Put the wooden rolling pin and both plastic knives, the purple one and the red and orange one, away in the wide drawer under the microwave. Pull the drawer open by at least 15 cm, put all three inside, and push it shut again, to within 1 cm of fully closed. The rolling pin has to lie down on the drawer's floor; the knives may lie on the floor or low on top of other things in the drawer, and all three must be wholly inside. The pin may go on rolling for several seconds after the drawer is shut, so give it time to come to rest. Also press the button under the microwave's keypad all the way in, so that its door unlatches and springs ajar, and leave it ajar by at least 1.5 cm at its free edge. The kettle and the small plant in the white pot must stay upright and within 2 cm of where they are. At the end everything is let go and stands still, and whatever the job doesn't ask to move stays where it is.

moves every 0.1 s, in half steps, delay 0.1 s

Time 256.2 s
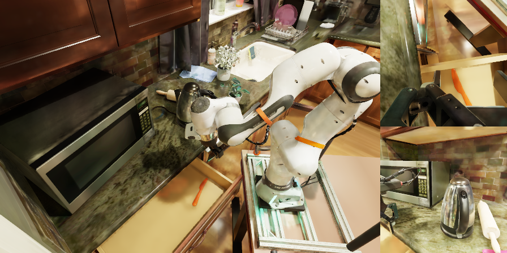C543 R526698421520596519562503421075e622584402

R537460552490512506508
R535464553493512504500
R538464558493514504500
R541460569492516506500
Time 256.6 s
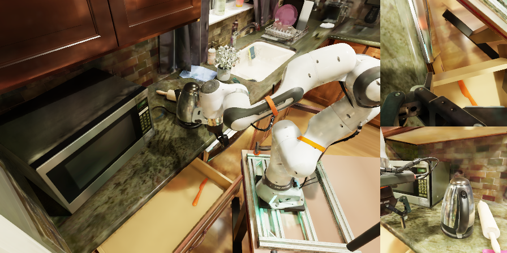C543 R532691430517597515554503416088e633589401

R533464559492514506500
R533460563490514506500
R532458567490514506500
R535454578490516506500
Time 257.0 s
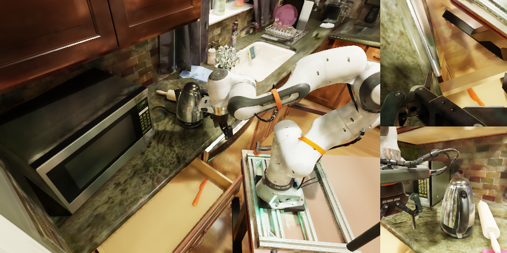C543 R537687439514598511546504411088e640592399

R527460568493512504500
R528460572493512504500
R527460576491514504500
R530460585490516506500
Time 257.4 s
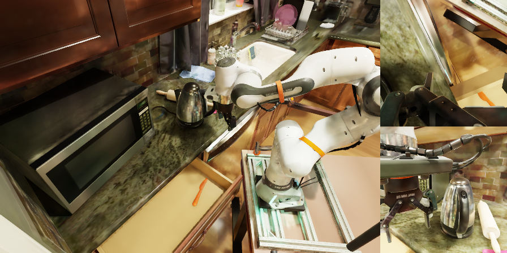C543 R542682449511599508538504408088e643594396

R524464573491512504500
R523466579491512504500
R519468585491514502500
R521468595489516502500
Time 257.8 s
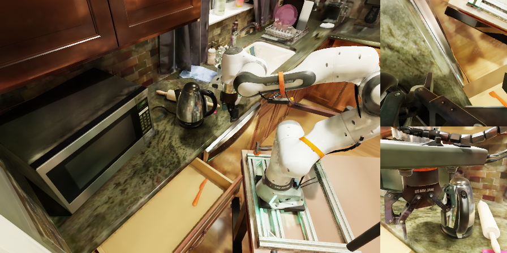C543 R546678459507600505530503405088e644595396

R515474584490512500500
R510476591490512498500
R504478595488514497500
R500478605488516499500
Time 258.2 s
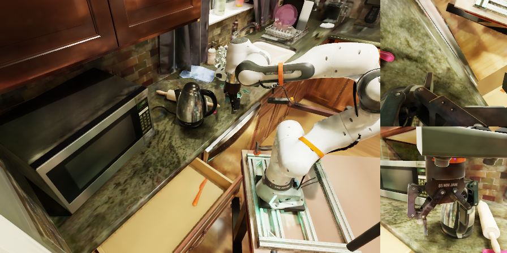C543 R549674470503600502522501402088e643594397

R496482589488512499500
R483484592488512499500
R471486596487514501500
R463486606487516501500
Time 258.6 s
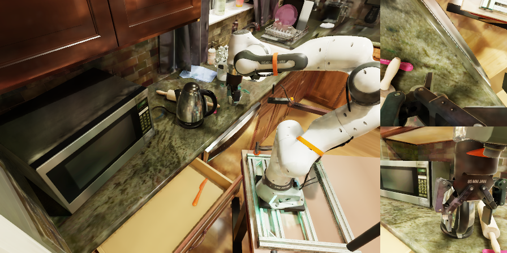C543 R551672481502600498515498401088e638591400

R466490595490512500500
R458492601492512500500
R449494603492514500500
R443496612492516500500e327464548
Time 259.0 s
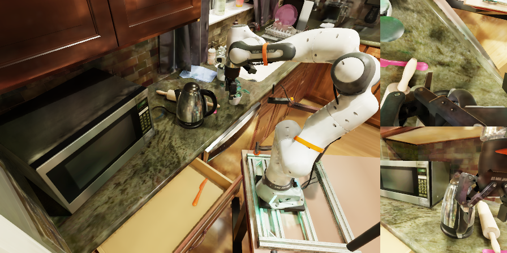C543 R549672492498600491506492401088e626586407

R450494601494512499500
R443498604497512495500
R433502603499514494500
R424504607501516494500
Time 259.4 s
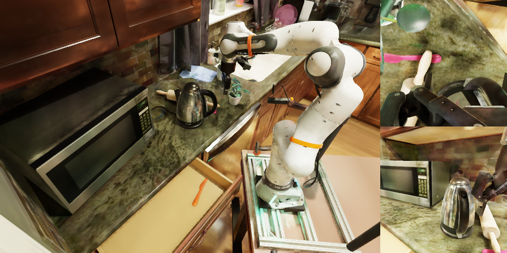C543 R544672501494599485499485401088e612583412

R436500598504512491500
R431504593507512487500
R423510585505514487500
R415516581501516488500
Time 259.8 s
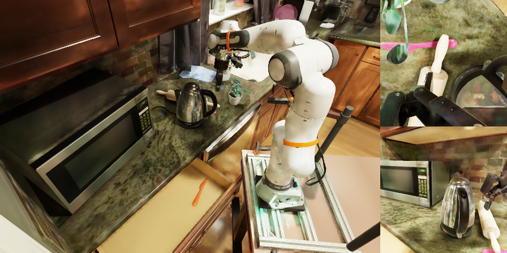C543 R534674512490598483488482402088e585583414

R428514570501510488500
R421522564501510488500
R413526558500510490500
R401526553500514492500
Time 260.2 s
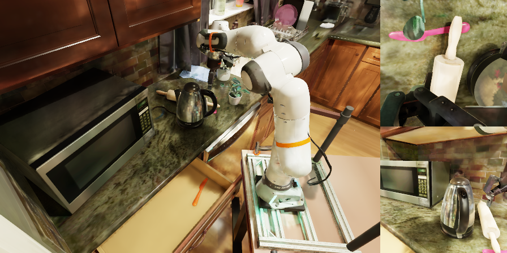C543 R526677520491598484479482404088e566589418

R411522547500512492500
R416524542500512492500
R422522535499510494500
R427520530499508496500
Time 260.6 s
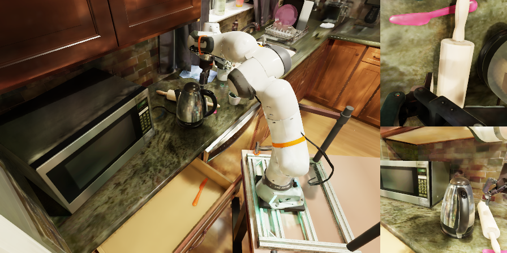C543 R517681525492598484471482406088e557596422

R434518526499506496500
R439514523
R444512520501502496500
R447510516500502498500
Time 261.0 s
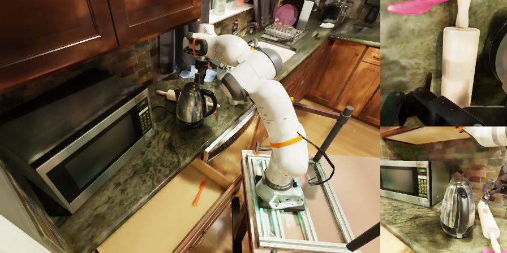C543 R511684528493598484466482408088e553600425

R450510513
R450512511499502498500
R450512511
R455510510
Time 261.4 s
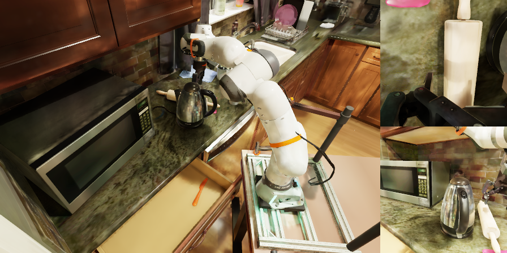C543 R509685530493598484464483408088e551602427

R459510507
R464508506
R464506504
R465504502
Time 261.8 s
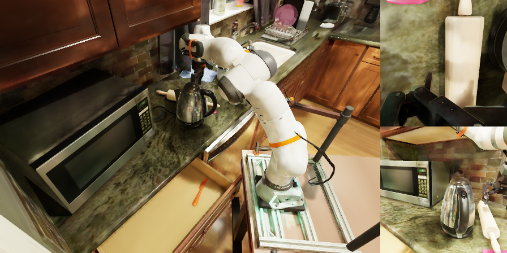C543 R507685530493599484463483409088e550604428

R465504502
R470504503
R479502503
R489500504
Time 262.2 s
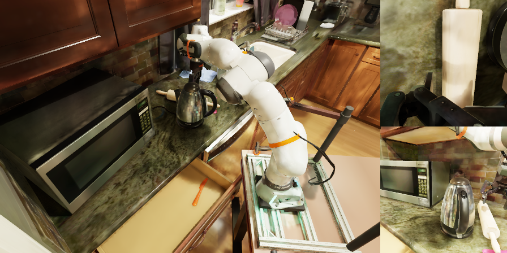C543 R504686530493598483464482408088e548605429

R497498503
R501496502
R504494501
R502496499
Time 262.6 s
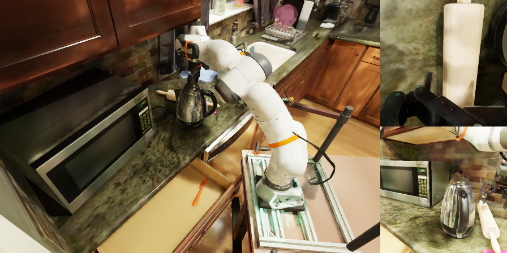C543 R503686531494599484464483408088e547607430

R501498496
R499498494
R499498494
R499498494
R499498494
R499498494
R499498494
R499498494
R501498494
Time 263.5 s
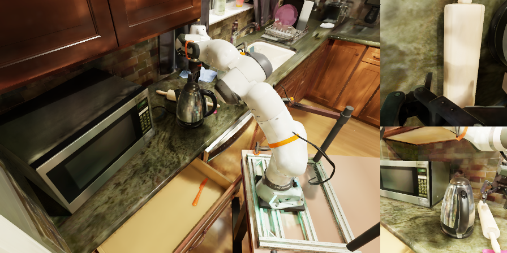C543 R503686531494599484464483408088e547607430

R503500497
R505502497
R505502497
R502502499
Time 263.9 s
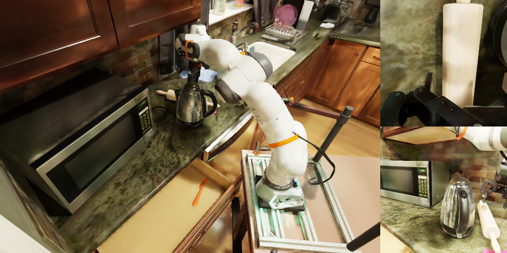C543 R503686531494598484464482408088e547607429

hold
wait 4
R482522506
R460544511
R458548513
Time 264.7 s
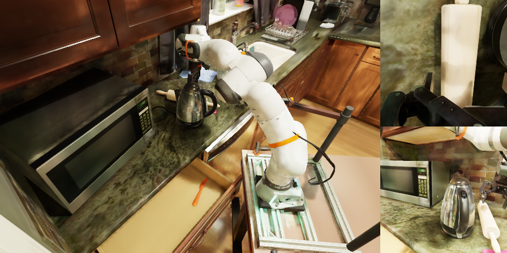C543 R502686530493598483465482408088e547607429

R452568520
R455578526
R464566531504504499500
R471566528504504499500
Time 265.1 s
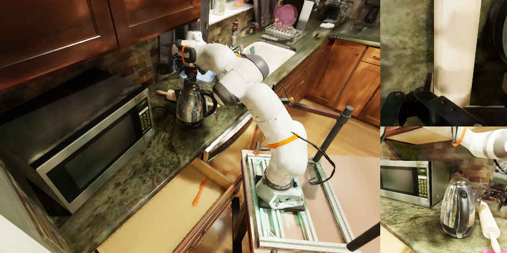C543 R497694528493598482466481408088e545609430

R477560528504504499500
R480558524
R484544523
R489542522
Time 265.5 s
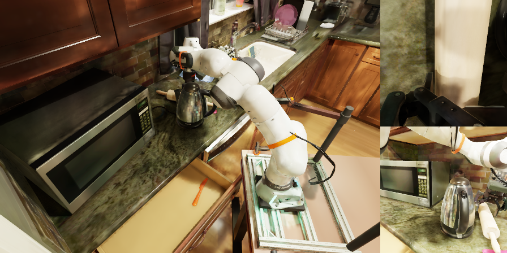C543 R494701528494598482465481408088e542612431

R491538521
R492538519
R494538517
R494538517
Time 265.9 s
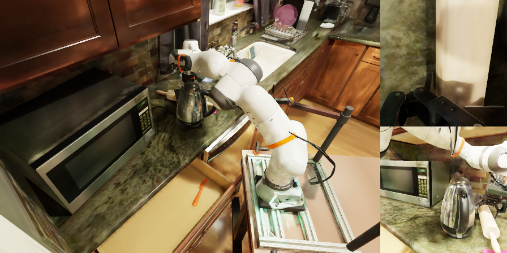C543 R493705528494598482465482408088e541614431

R494536517
R494536517
R494532517
R494526517
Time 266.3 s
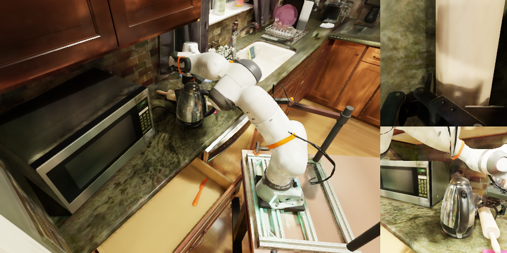C543 R493708528494598482465482408088e541615431

R496522518
R496518518
R496516518
R496516516
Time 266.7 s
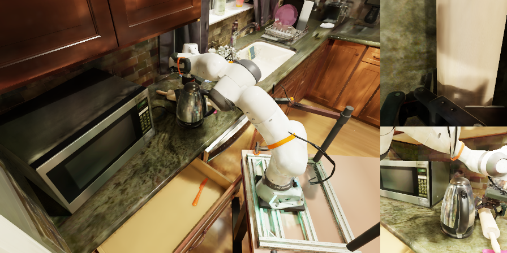C543 R493709528494598483464482408088e540615431

R497512512
R498506510
R496500507
R495494505
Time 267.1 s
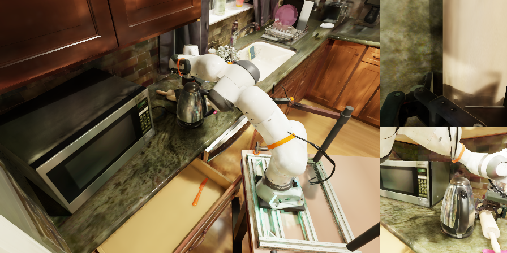C543 R493711530493598484463482409088e540616432

R495494503
R498496501
hold
hold
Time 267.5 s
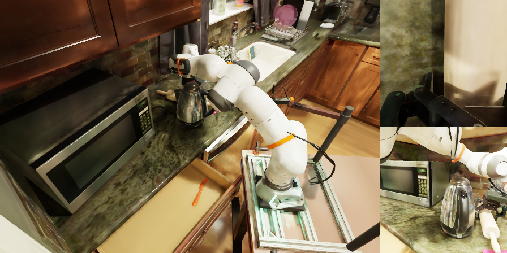C543 R492711531493599484464483408088e540616432

R503502497
R503500497
R501500496
R501498496
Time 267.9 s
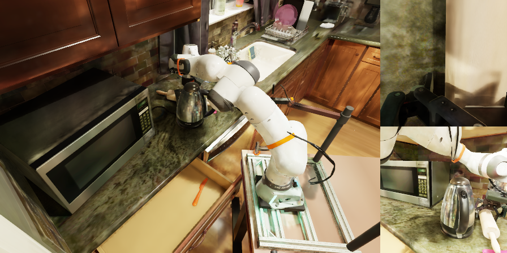C543 R492711531493599484464483408088e540617432

R501498496
R501498496
R501498496
hold
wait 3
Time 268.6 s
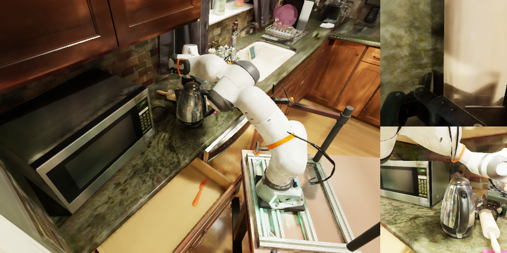C543 R492711530493598484464483408088e540617432

R502498500500500500460
R502498500500500500460
R502498500500500500460
R502498500500500500460
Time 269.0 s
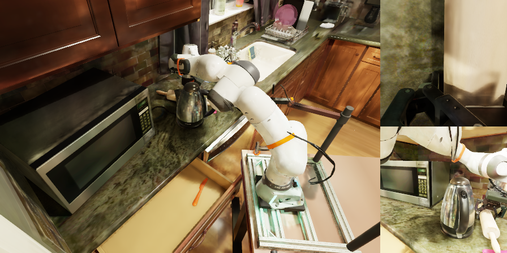C543 R492711530493598484464482408069e540617432

R502500500500500500460
R502500500500500500460
R502500500500500500460
hold
